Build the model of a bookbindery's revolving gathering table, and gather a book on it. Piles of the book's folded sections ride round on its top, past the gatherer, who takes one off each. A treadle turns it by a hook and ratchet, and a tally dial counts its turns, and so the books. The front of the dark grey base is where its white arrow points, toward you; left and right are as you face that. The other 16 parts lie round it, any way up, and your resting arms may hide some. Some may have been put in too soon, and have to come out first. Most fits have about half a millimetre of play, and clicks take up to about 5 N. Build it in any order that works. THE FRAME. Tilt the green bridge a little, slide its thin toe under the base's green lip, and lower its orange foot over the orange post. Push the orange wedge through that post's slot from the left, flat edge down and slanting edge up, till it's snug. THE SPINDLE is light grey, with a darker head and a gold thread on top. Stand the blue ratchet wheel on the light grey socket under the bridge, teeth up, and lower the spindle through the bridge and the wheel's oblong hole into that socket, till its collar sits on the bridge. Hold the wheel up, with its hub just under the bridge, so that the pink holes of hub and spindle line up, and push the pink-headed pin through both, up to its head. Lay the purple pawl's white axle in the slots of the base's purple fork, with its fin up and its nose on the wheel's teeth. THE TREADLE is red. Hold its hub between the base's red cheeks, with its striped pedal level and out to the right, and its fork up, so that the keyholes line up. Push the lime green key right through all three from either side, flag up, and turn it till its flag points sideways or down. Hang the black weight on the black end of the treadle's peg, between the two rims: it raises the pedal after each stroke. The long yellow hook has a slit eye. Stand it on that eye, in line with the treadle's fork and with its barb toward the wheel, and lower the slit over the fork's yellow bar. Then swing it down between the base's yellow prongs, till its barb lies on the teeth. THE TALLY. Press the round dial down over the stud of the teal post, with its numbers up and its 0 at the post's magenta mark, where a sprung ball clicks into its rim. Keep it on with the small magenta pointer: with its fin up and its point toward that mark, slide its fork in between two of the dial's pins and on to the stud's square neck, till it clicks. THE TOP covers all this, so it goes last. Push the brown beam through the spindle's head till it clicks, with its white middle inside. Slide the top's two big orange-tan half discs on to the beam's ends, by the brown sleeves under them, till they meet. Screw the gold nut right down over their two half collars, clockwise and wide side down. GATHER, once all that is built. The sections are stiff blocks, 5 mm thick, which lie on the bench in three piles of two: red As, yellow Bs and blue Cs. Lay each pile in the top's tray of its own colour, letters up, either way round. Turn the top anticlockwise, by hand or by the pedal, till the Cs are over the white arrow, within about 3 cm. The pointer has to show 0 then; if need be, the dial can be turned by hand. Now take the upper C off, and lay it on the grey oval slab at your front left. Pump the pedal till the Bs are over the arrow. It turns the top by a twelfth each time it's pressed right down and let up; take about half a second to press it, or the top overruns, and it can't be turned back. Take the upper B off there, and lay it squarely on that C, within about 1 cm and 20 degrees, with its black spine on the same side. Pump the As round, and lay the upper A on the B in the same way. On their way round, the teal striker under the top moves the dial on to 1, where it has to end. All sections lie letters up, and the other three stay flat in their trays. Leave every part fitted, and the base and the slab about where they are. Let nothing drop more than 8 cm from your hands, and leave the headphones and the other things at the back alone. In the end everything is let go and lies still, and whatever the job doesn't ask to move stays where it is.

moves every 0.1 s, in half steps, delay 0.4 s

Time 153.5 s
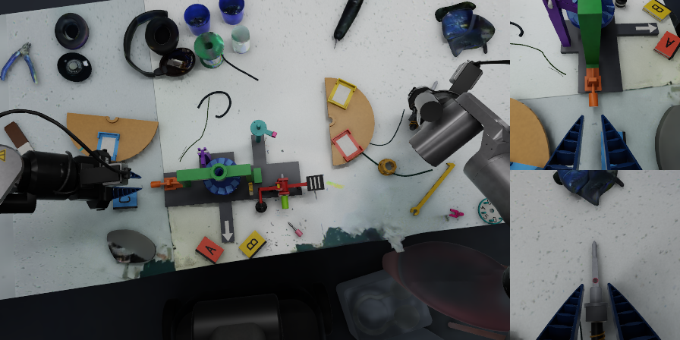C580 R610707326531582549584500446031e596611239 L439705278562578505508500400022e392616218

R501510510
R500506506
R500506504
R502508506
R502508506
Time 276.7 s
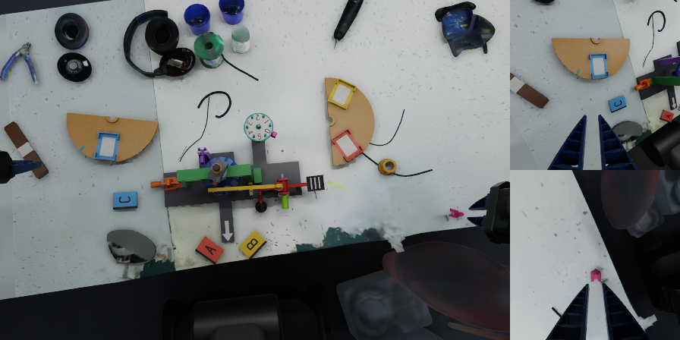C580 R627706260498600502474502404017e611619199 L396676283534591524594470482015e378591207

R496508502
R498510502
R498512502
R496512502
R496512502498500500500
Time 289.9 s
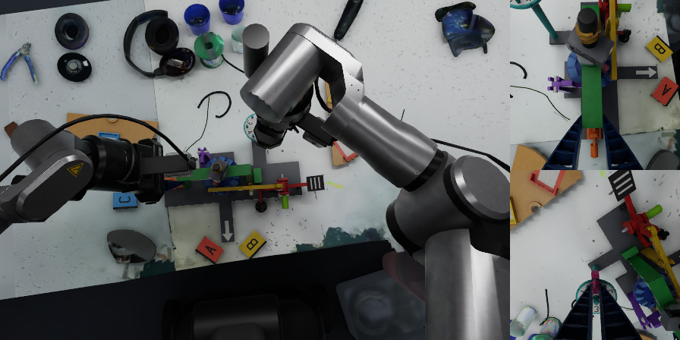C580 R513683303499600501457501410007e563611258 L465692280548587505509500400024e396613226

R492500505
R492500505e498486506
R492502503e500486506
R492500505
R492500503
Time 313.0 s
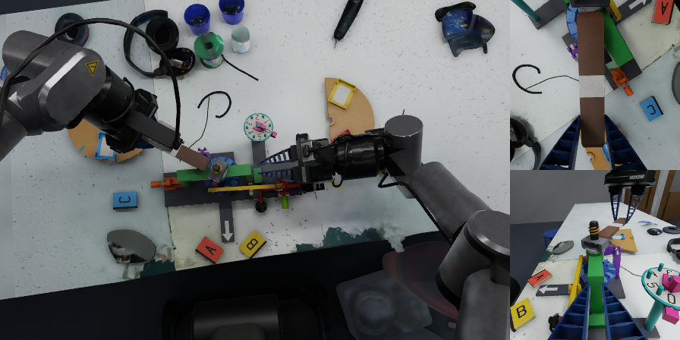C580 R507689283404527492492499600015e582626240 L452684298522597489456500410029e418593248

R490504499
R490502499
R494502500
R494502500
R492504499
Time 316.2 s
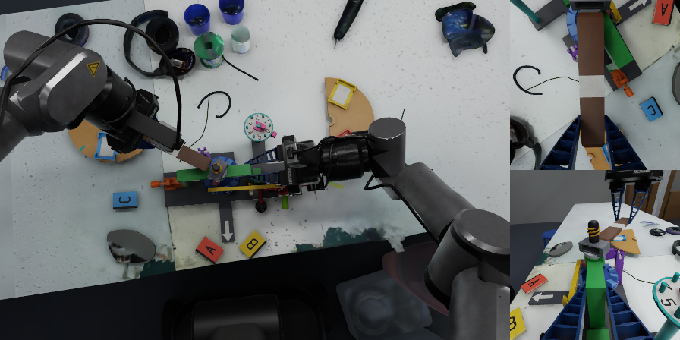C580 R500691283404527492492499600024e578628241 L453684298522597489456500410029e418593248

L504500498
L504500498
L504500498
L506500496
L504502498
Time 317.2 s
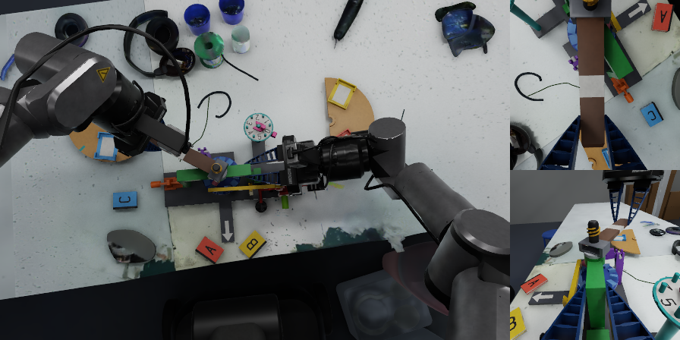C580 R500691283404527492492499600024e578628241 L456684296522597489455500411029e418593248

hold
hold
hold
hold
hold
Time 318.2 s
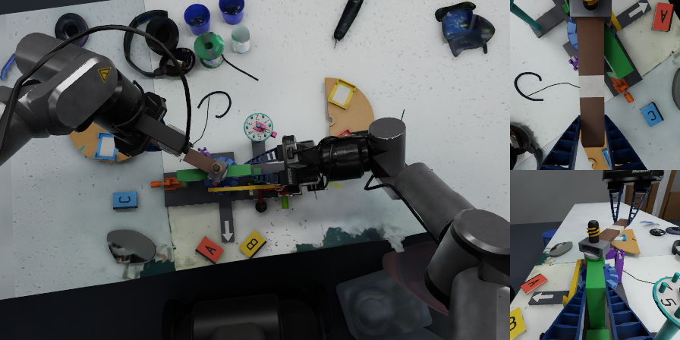C580 R500691283404527492492499600024e578628241 L456684297521597489455500411029e419592248

L508500497
L508500497
L508500497
L506500496
L510500497
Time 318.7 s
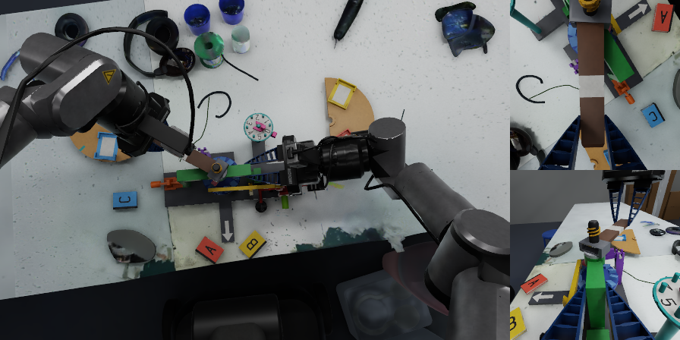C580 R500691283404527492492499600024e578628241 L458684296521597489454501411029e419591248

L512500495
L512500495
L510498497
L506498498
L506498498
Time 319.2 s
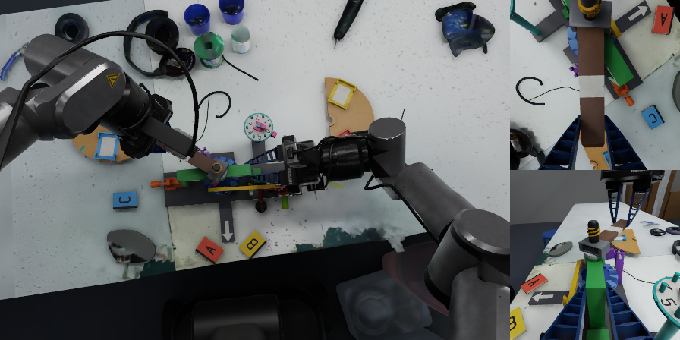C580 R500691283404527492492499600024e578628241 L459684295521597490454500411029e419591248

L506498500
L504500500
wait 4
L510500499500504500490
L516500499500508502490
L518500497498508502490
L514500497500506502490
L517500491
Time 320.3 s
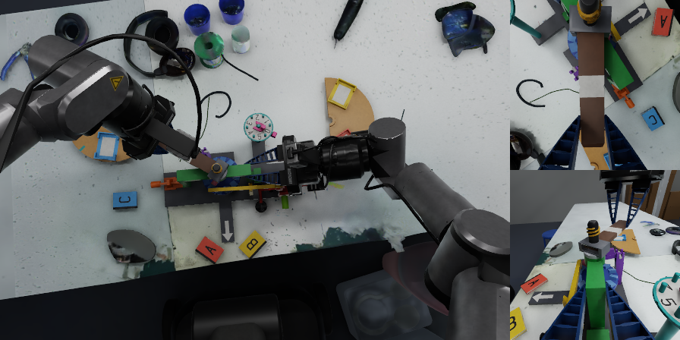C580 R500691283404527492492499600024e578628241 L460684295521597490453501412029e419591249

L519500487
L509500493
L506500494
L509500493
L508500495
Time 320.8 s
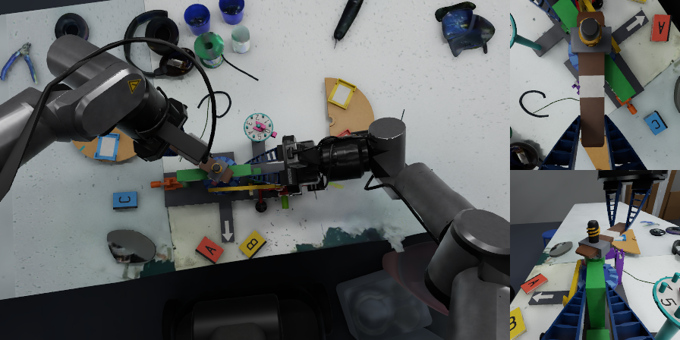C580 R500691283404527492492499600024e578628241 L466684293520597488449500414029e422591250

L508500495
L511500493
L511500493
L504500496
L504500496
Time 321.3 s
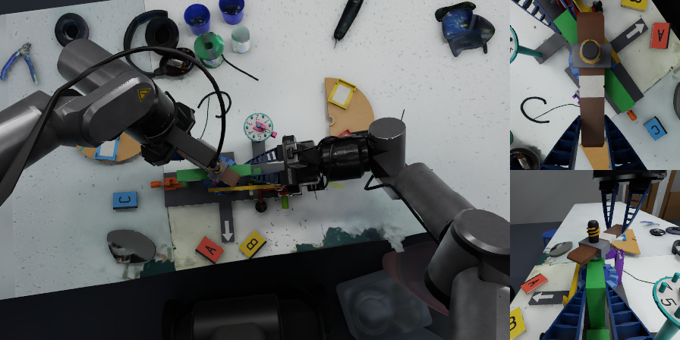C580 R500691283404527492492499600024e578628241 L469684291520597488449500414029e423590250

L506500494
L508500495
L506500496
L504500496
hold
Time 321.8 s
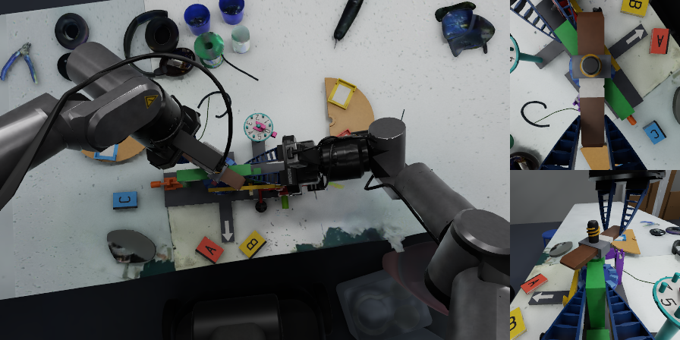C580 R500691283404527492492499600024e578628241 L472684290520597488449500414029e423590250

L502500498
L504500496
L506500496
L504500496
L502500498
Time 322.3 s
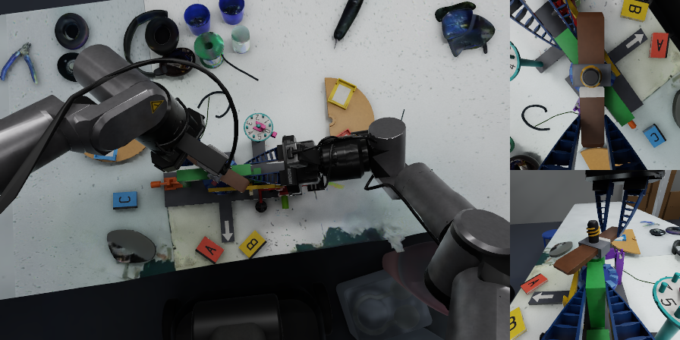C580 R500691283404527492492499600024e578628241 L473684289520597488449500414029e424590250

L504500498
L504500496
L506500496
L504500496
hold
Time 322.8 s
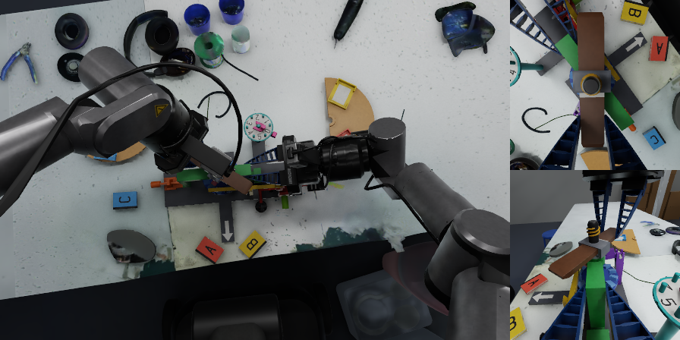C580 R500691283404527492492499600024e578628241 L475684288520597488449500414029e424590250

hold
hold
hold
hold
L498500500500500500514
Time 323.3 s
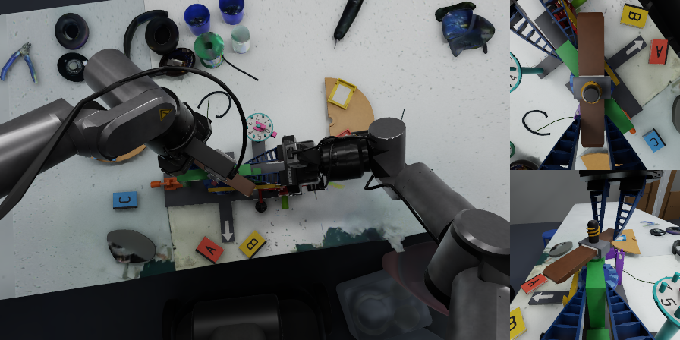C580 R500691283404527492492499600024e578628241 L477684287520597488449500414029e424589250

L498500500500500500508
hold
hold
hold
hold
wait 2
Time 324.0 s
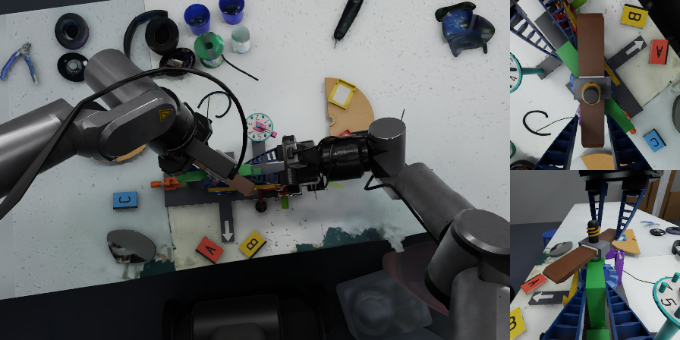C580 R500691283404527492492499600024e578628241 L477684287520597488449500414037e424589250

hold
L496490502
L494478504
L496470506
L500478502
L498478502
L496474502
L496470506
L500478502
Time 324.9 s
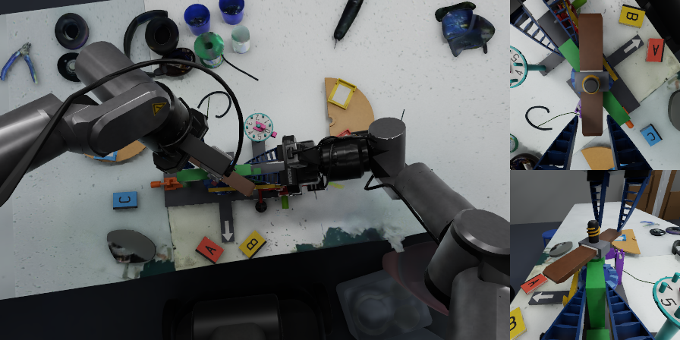C580 R500691283404527492492499600024e578628241 L475680288520597488449500414037e423587250

L502490500
hold
hold
hold
L500500500498498500500e502502500
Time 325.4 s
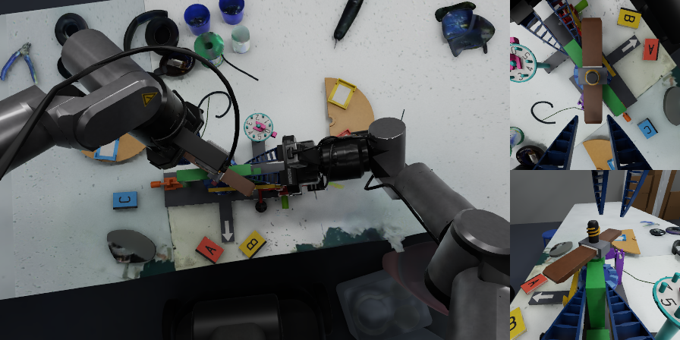C580 R500691283404527492492499600024e578628241 L474674288520597489449500414037e422584250

L496504504500492502500e498504500
L491508509500484502500e494506498
L485512511500480500500e490510497
L479516516502472502500e484514495
L472520520500464502500e482518493
L470522520500460500500e480520493
L462524523500454502500e479520490
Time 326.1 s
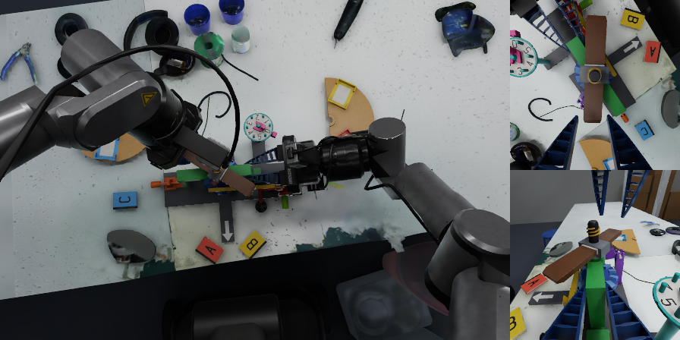C580 R500691283404527492492499600024e578628241 L473675289520597489455499410037e421585250

L458526521500452502500e479522490
L454528525500448502500e477524488
L448530524500446502500e475526486
L446532522502444502500e473526484
L440532520502440502500e473524482
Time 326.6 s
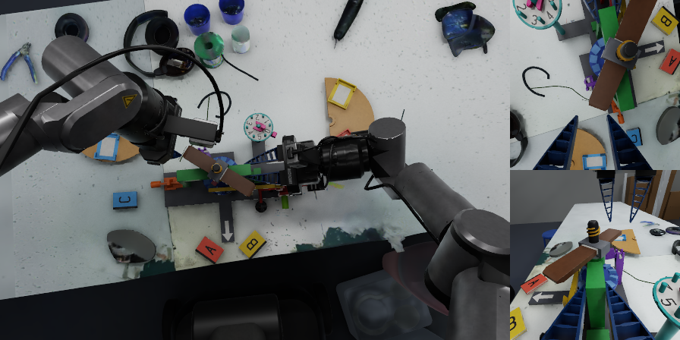C580 R500691283404527492492499600024e578628241 L466680294520598497491499400037e417589248

L439532518500440500500e473524482
L437532517500442500500e475524480
L433532515502442500500e475524480
L433532511502442500500e476522478
L431530507502446500500e478520478
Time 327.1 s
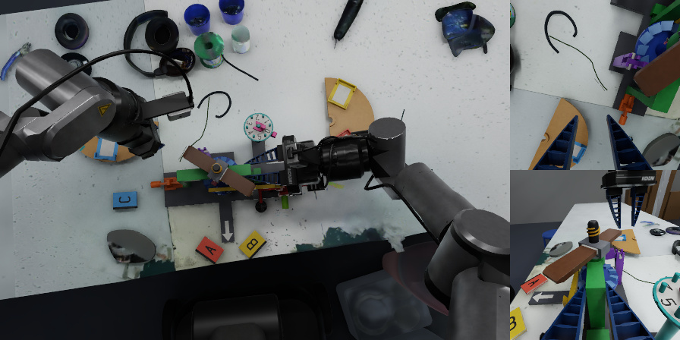C580 R500691283404527492492499600024e578628241 L452688300517598508543500410037e410595244

L433528507502448500500e478520478
L433526505502450500500e479518480
L440524502504454500500e481516481
L442520500504458500500e481514481
L450518498502464500500e485512483
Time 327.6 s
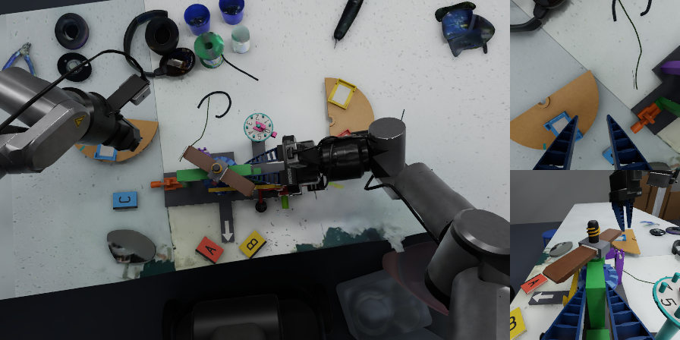C580 R500691283404527492492499600024e578628241 L435695304511598517583501444037e404601239

L456514499502470500500e489510487
L464512499502476500500e489506487
L472510498502482500500e493506491
L482506499502490500500e494504494
L492502499e496502496
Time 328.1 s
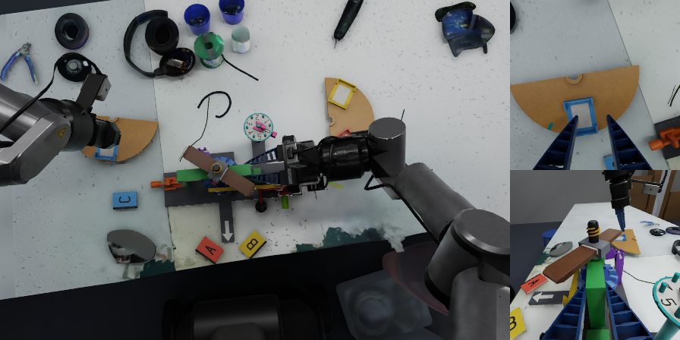C580 R500691283404527492492499600024e578628241 L421700304503597522598502479037e400604234

hold
hold
hold
hold
R500500500500500500514
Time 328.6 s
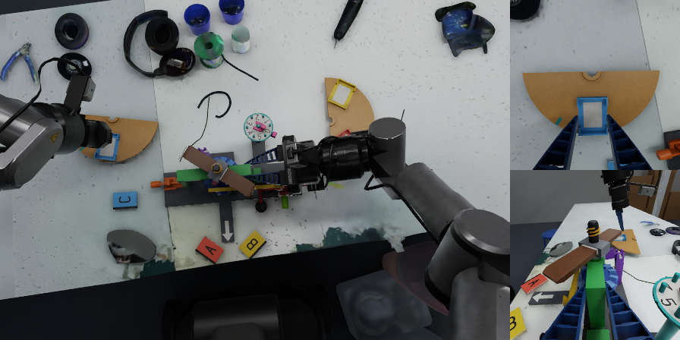C580 R500691283404527492492499600024e578628241 L416701304500597524600502490037e398605233

R500500500500500500514
R500500500500500500510
hold
hold
hold
hold
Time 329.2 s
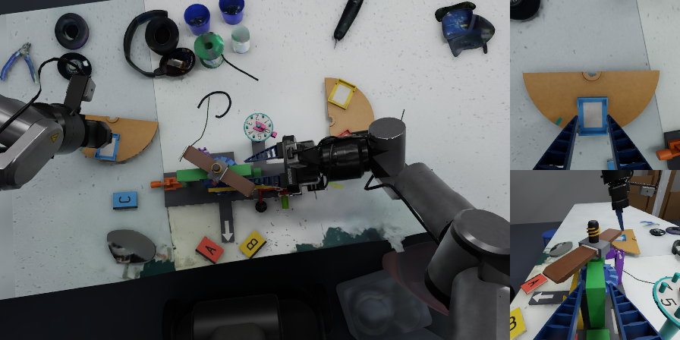C580 R500691283404527492492499600036e579628241 L416701304500597524600502490037e398605233

hold
R510496501
R520494501
R526494502
R524496502
R524490502
R524484502
R524480502
R522480500
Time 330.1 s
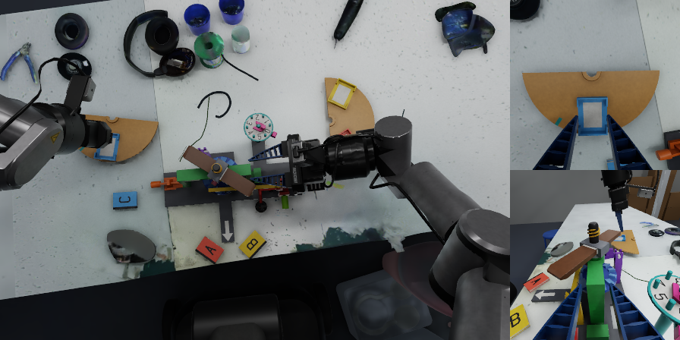C580 R503690283404527492491499600036e580627241 L416701304500597524600502490037e398605233

R520478501
R520478501
R514488501
R508498501
hold
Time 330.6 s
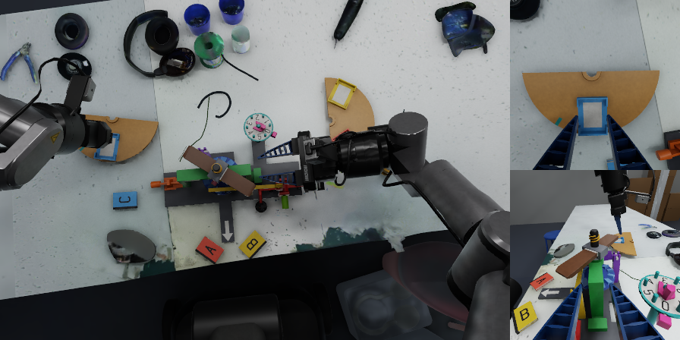C580 R508685284404526492491499600036e585624240 L416701304500597524600502490037e398605233

R504502500
hold
hold
hold
Re500500500
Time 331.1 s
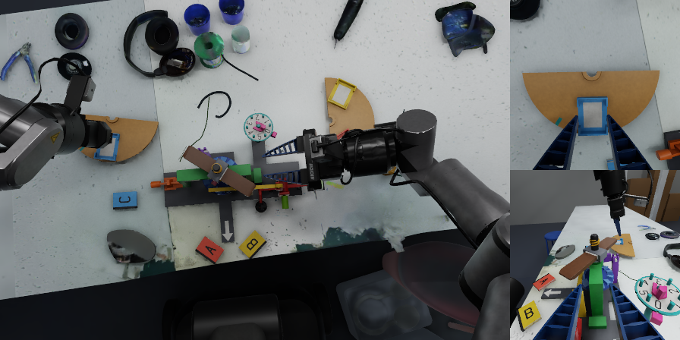C580 R510683284404526492491499600036e588622240 L416701304500597524600502490037e398605233

R500502500506496498500e500500502
R502502500514494497500e500498502
R502502500522490498500e500496504
R504502500528486498500e500494506
R504502500532484496500e499492508
R504504500536482495500e500492506
R506504502542478495500e502490506
R508502507546476495500e499490508
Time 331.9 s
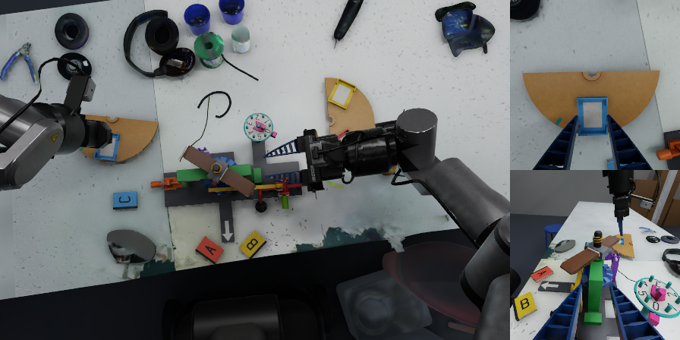C580 R511684284405529491486487598036e588621240 L416701304500597524600502490037e398605233

R510502507549474494500e501488508
R512502507553472494500e501486508
R513502509554468496500e501486510
R516504507554466496500e497488510
R515504509554464496500e499486510
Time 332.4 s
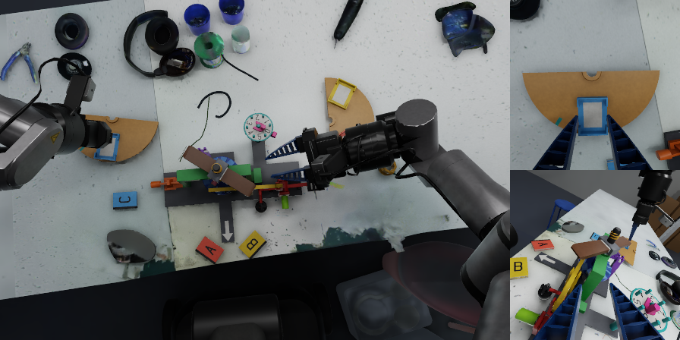C580 R513685284409538485467453582036e588619242 L416701304500597524600502490037e398605233

R517502511556462496500e501486510
R519502513557462494500e503484508
R519502511554460496500e504484506
R519500513554460496500e501486508
R523500516552460496500e501486508
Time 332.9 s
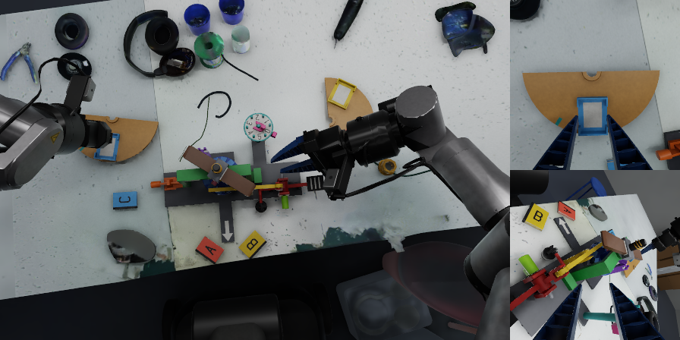C580 R517687285415549481448425541036e588617243 L416701304500597524600502490037e398605233

R523500518550458496500e499486510
R523500518546458495500e497486510
R523498518542460495500e499486508
R523498518540462495500e502486506
R521498516538464497500e502488506
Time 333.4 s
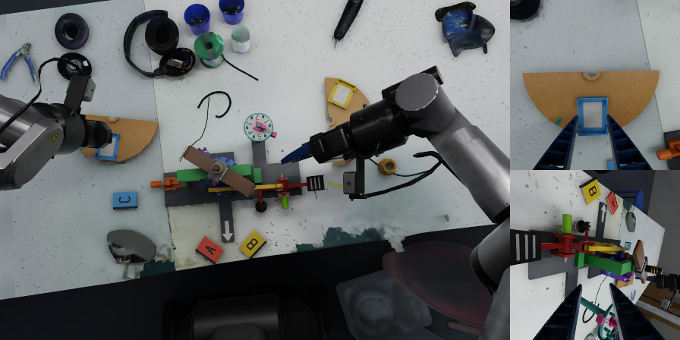C580 R523689288426564480441424473036e589613245 L416701304500597524600502490037e398605233

R519498515534466497500e502488506
R519498515528470496500e500490506
R517496513524472496500e498492506
R515496511520476495500e500492504
R509496511516482497500e500492504
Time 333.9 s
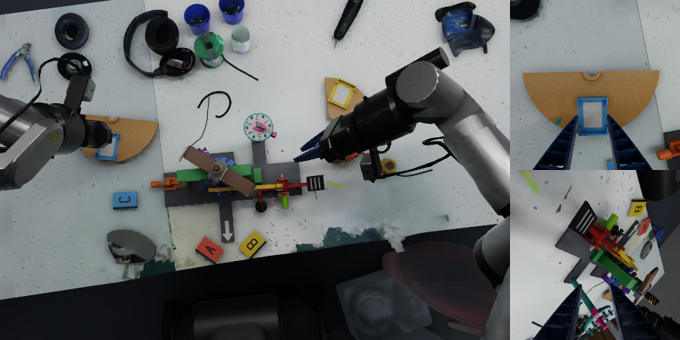C580 R529689292435574481457445428036e589610247 L416701304500597524600502490037e398605233

R507496509512486499500e500494502
R506498506508492499500e500496502
R502498504e502498500
hold
hold
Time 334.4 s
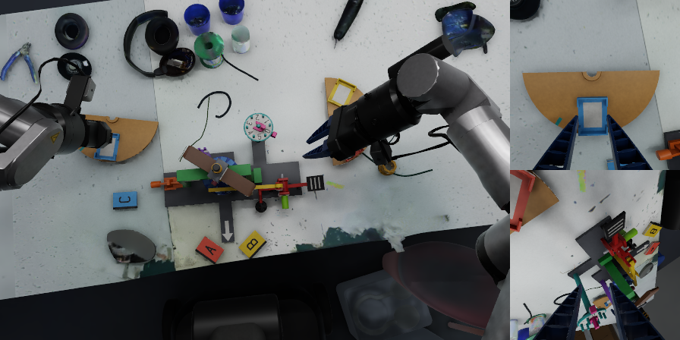C580 R533689294441579483473461412036e589608248 L416701304500597524600502490037e398605233

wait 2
R500500500502498500500e500500500
R502502498504494498500e498500500
R504506498508488499500e498500502
R506508498512482499500e496500502
R508510499514476497500e496500504
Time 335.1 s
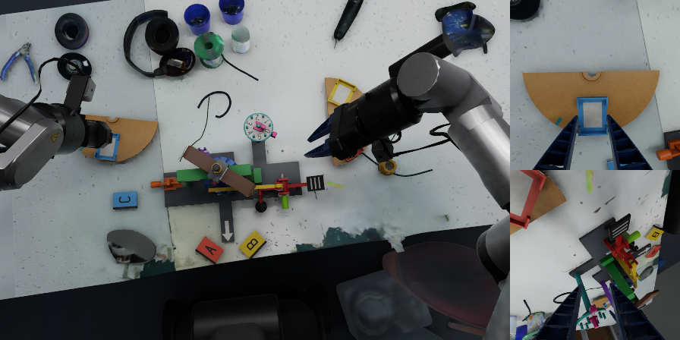C580 R533689295442580484475464410036e589608248 L416701304500597524600502490037e398605233

R508510499518470497500e494502504
R506512496520466497500e496502504
R508514495522462498500e496500504
R510516497524456496500e494502504
R514516499525452494500e492502505
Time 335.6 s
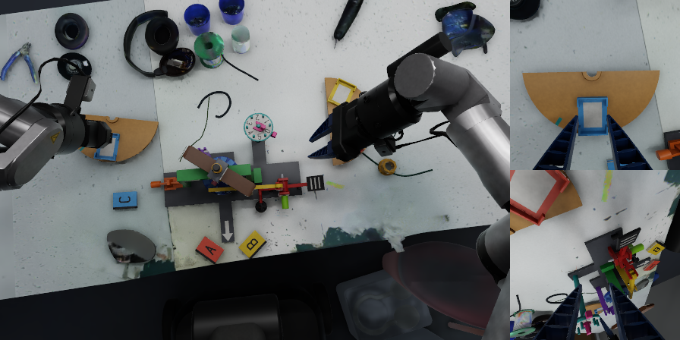C580 R535690295447583483490474404036e588608248 L416701304500597524600502490037e398605233

R512514499524450496500e492502505
R514514501526446496500e494500504
R516516501526444496500e494500504
R516514505524442496500e492502505
R520514507525440494500e490502505
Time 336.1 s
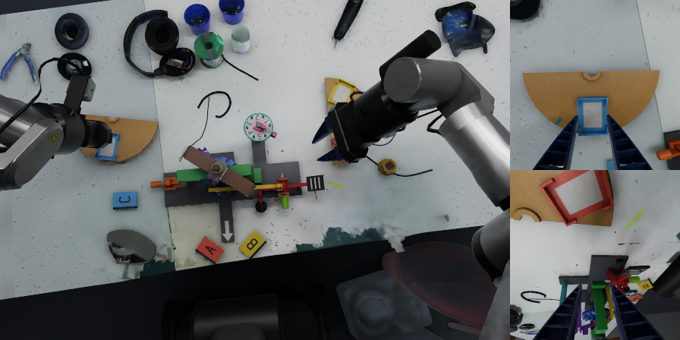C580 R539694294457589483528496404036e587608249 L416701304500597524600502490037e398605233

R519512509523440494500e492500505
R519510509523438494500e492500505
R519510511521438493500e492500503
R519508513519440493500e492502505
R519508515517442491500e492500505
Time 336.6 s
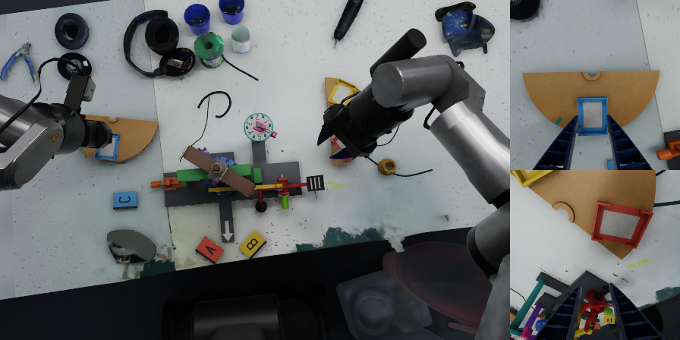C580 R545698295470594485574513434036e586608250 L416701304500597524600502490037e398605233

R517506515515442491500e492500503
R515504515515444491500e494500504
R515502515513448493500e496500502
R515500517511450493500e494500504
R515500517509454493500e494500504
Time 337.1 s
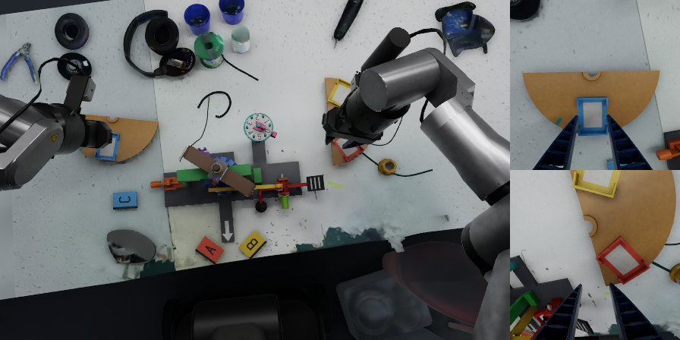C580 R552701299485598490598514487036e584608251 L416701304500597524600502490037e398605233

R509500517507460492500e494500504
R507500515507466492500e494502504
R505500510504470494500e496500502
R504500506502476496500e498500502
R504500506502482496500e498500500
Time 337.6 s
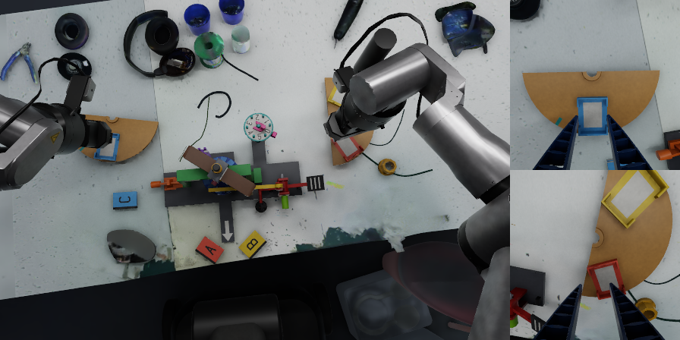C580 R556701304495600496594506534036e583608252 L416701304500597524600502490037e398605233

R502500504502490498500e500502500
Re500500500
hold
hold
hold
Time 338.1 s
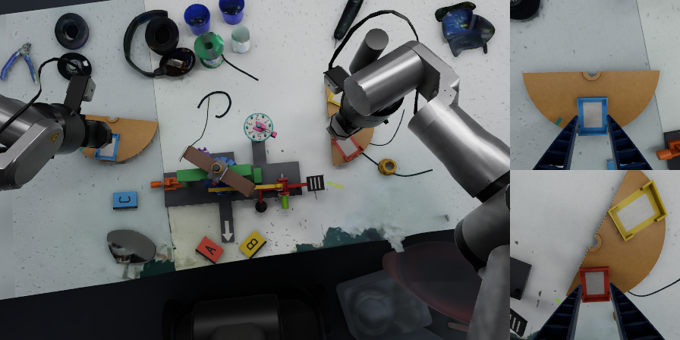C580 R558701307501600499584500554036e582608252 L416701304500597524600502490037e398605233

hold
R498508500500500500523
R500514500500500500523
R498518498500500500512
R500518496
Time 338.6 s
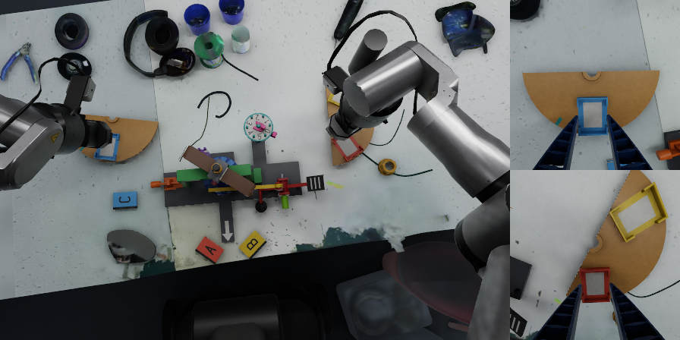C580 R558701306501600499584500555036e582608252 L416701304500597524600502490037e398605233

R500518496
R500512496
R498512496
R498512498
R498514498
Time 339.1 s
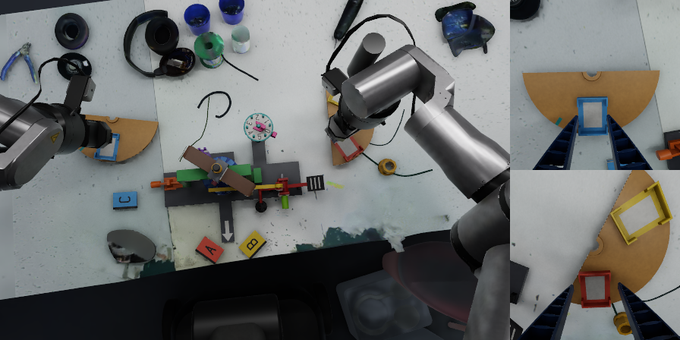C580 R558703307500600500584500555059e581609252 L416701304500597524600502490037e398605233

R500514498
R500514496
R500512496
R500510496
R500512498
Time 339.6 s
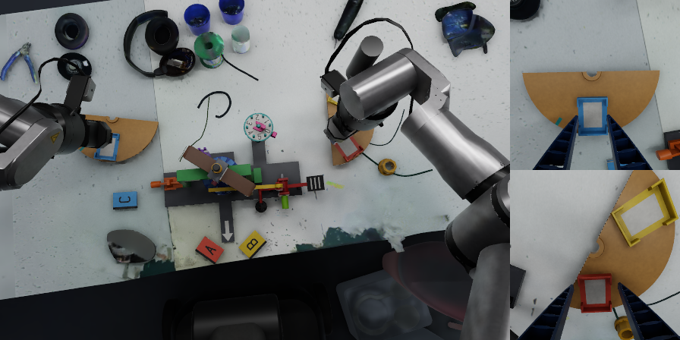C580 R558706307500600500584500555059e580610252 L416701304500597524600502490037e398605233

R500514498
R498514496
R498512496
R500512496
R500508498
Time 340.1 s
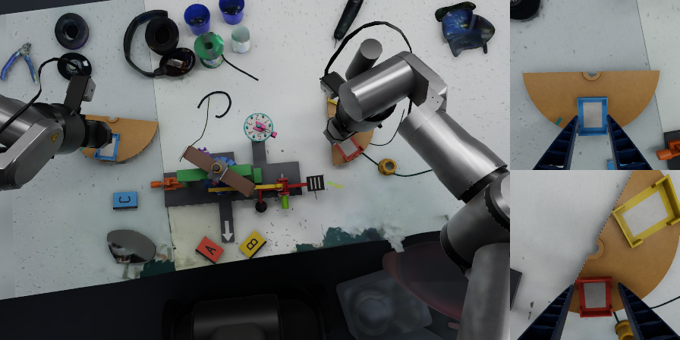C580 R558708307500600500584500555059e579611252 L416701304500597524600502490037e398605233

R500506498
R498504498
hold
hold
hold
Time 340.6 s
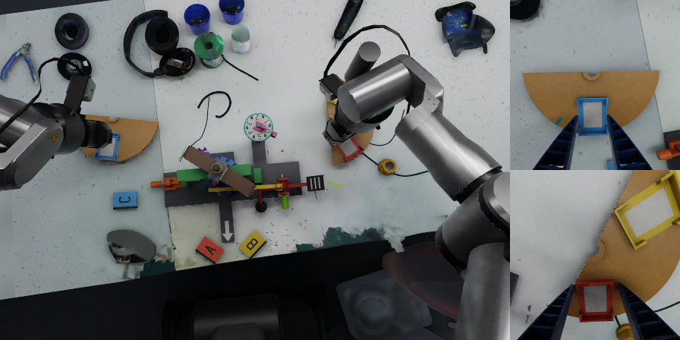C580 R558710307500600500584500554059e577612252 L416701304500597524600502490037e398605233

hold
R500502498498500500479
R500502498498500500479
R500500500500500500489
R500498500500500500490
R502498500500500500490
hold
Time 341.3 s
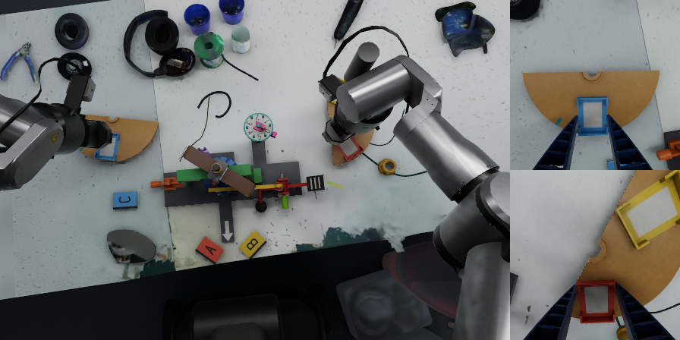C580 R558711306501600499584500555050e577613252 L416701304500597524600502490037e398605233

hold
hold
hold
hold
hold
